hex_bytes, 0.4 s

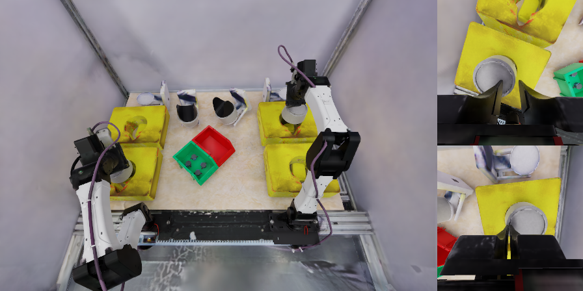R 298 667 590, 3 81 59, 100 1 -7, 3. L -412 678 313, -25 74 62, 93 1 37, 35. Camera 857, -3 87 49, 100 3 0

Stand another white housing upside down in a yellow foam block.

8057FB7F980A7F9807FFF80080080080080080095F
